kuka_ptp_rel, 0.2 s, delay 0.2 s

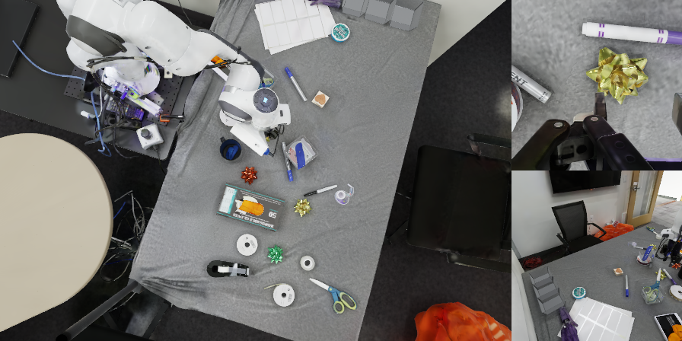R joints -22 17 13 -130 -7 146 -73, 526 -80 120, -2 0 -100, -92 38 2, 53. Camera 601 -371 1312, -4 12 -99, 96 30 0

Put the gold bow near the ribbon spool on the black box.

PTP_REL {A1 0.76, A2 3.19, A3 -0.94, A4 0.56, A5 -1.22, A6 2.79, A7 0.84}
GRIP(88.0)
